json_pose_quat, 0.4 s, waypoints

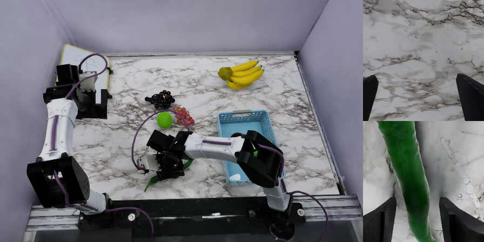R 166 71 19, -9 31 -95, 96 26 -1, 49. L 332 355 173, 45 -2 -89, -3 -100 1, 89. Camera -145 47 964, 49 -2 -87, -3 -100 0
{"right": {"position": [0.166, 0.071, 0.019], "rotation": [0.132, -0.599, -0.784, -0.097], "gripper": 0.049}, "left": {"position": [0.332, 0.355, 0.173], "rotation": [0.007, 0.972, -0.013, 0.234], "gripper": 0.089}}

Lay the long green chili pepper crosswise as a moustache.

{"right": {"position": [0.167, 0.071, 0.018], "rotation": [0.132, -0.601, -0.782, -0.097], "gripper": 0.007}, "left": {"position": [0.332, 0.356, 0.173], "rotation": [0.005, 0.972, -0.015, 0.233]}}
